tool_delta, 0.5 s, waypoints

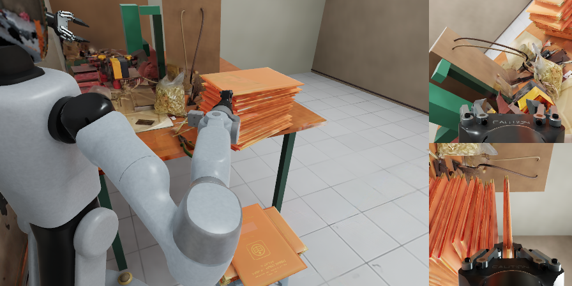R 59 344 892, 18 1 98, 1 -100 1, 16. L -512 199 1153, 67 44 60, 14 72 -68, 69. Camera 590, 1 52 85, 100 -1 0

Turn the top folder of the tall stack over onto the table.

R535597526498525505484 L581515503506515531495
